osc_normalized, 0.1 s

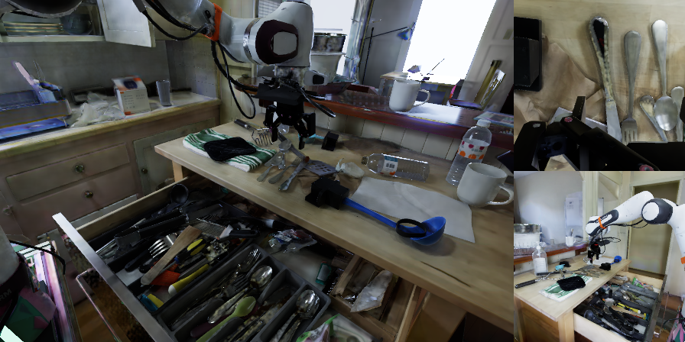R 682 -65 108, 1 -2 -100, -19 98 -2, 84. Camera 151 -533 402, 58 66 -48, 76 -65 3

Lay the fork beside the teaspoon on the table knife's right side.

[0.021, 0.002, -0.004, 0.000, 0.000, 0.000, -1.00]
